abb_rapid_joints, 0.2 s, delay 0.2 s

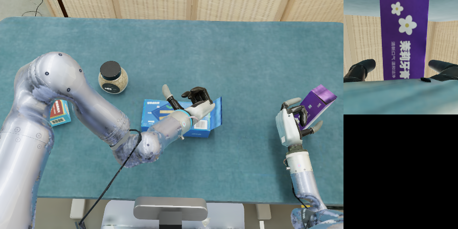R joints 18 -112 12 -40 -91 81 -98, 431 -400 98, 55 -83 -11, 83 56 0, 80, tips 2 85 126, -9 152 136, -17 81 89, -32 82 77, -48 77 69. L joints -100 -89 -10 -102 -9 55 162, 446 -12 167, 76 55 -35, 23 -73 -65, 90, tips 15 74 134, 26 154 141, 39 79 103, 47 79 80, 66 76 77. Camera 5 -3 872, 46 1 -89, 4 -100 0
T_ROB_R: MoveAbsJ [17.9,-111.9,12.4,-39.8,-90.7,80.5,-98.1], vmax, fine, tool0;
T_ROB_R: g_MoveTo 80.0;
T_ROB_R: Set_thumb [2.5,84.7,125.8];
T_ROB_R: Set_index [-9.0,152.2,135.6];
T_ROB_R: Set_middle [-17.2,80.7,88.9];
T_ROB_R: Set_ring [-32.4,81.7,77.1];
T_ROB_R: Set_little [-48.3,76.6,69.1];
T_ROB_L: MoveAbsJ [-99.7,-89.1,-10.0,-101.8,-9.2,55.3,162.0], vmax, fine, tool0;
T_ROB_L: g_MoveTo 89.8;
T_ROB_L: Set_thumb [14.7,74.0,134.1];
T_ROB_L: Set_index [26.5,154.3,140.7];
T_ROB_L: Set_middle [39.1,79.4,103.0];
T_ROB_L: Set_ring [47.3,79.4,79.6];
T_ROB_L: Set_little [66.4,75.7,77.1];

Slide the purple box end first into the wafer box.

T_ROB_R: MoveAbsJ [18.0,-112.1,12.6,-39.6,-90.6,80.4,-98.2], vmax, fine, tool0;
T_ROB_R: g_MoveTo 28.7;
T_ROB_R: Set_thumb [3.7,92.7,118.8];
T_ROB_R: Set_index [-9.4,138.6,136.3];
T_ROB_L: MoveAbsJ [-92.2,-83.0,-6.1,-109.1,0.3,55.4,158.5], vmax, fine, tool0;
T_ROB_L: g_MoveTo 88.1;
T_ROB_L: Set_thumb [14.8,73.7,134.3];
T_ROB_L: Set_index [26.4,154.6,140.7];
